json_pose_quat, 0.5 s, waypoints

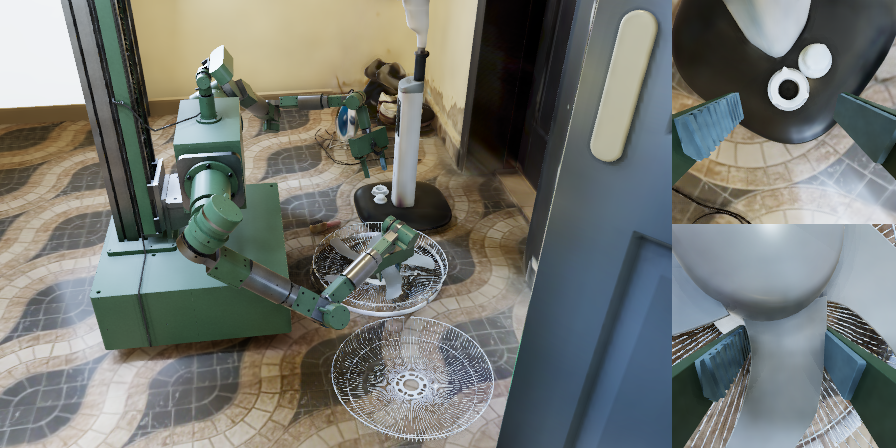R 503 -7 39, 11 37 -92, 95 24 21, 59. L 556 502 124, 20 -28 -94, -84 -55 -2, 83. Camera 123 -1551 1311, 11 82 -56, 99 -14 0
{"right": {"position": [0.503, -0.007, 0.039], "rotation": [0.066, -0.587, -0.786, -0.184], "gripper": 0.059}, "left": {"position": [0.556, 0.502, 0.124], "rotation": [0.076, 0.866, -0.469, 0.158], "gripper": 0.083}}

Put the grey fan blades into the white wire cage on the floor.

{"right": {"position": [0.500, -0.019, 0.075], "rotation": [0.065, -0.587, -0.785, -0.186], "gripper": 0.018}, "left": {"rotation": [0.075, 0.865, -0.470, 0.158], "gripper": 0.084}}
